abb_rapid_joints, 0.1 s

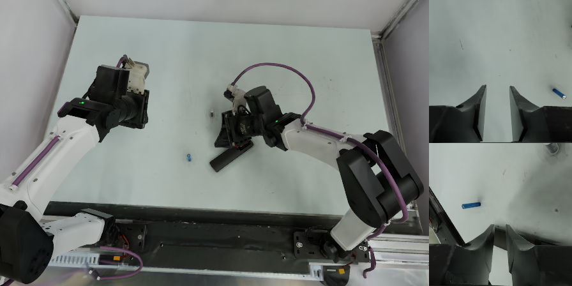R joints 35 105 57 -2 -32 20, 278 11 53, 15 74 -65, 52 -62 -59, 17. L joints -12 77 55 -32 0 0, 313 240 126, 57 -12 -81, -20 -98 0, 33. Camera -27 21 821, 36 1 -93, 5 -100 1
T_ROB_R: MoveAbsJ [34.8,105.3,57.3,-1.6,-31.9,19.8], vmax, fine, tool0;
T_ROB_R: g_MoveTo 17.3;
T_ROB_L: MoveAbsJ [-12.5,76.9,54.7,-32.5,-0.2,-0.3], vmax, fine, tool0;
T_ROB_L: g_MoveTo 33.3;

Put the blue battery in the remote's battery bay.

T_ROB_R: MoveAbsJ [36.5,105.8,50.4,21.2,-45.3,0.0], vmax, fine, tool0;
T_ROB_R: g_MoveTo 16.0;
T_ROB_L: g_MoveTo 34.0;
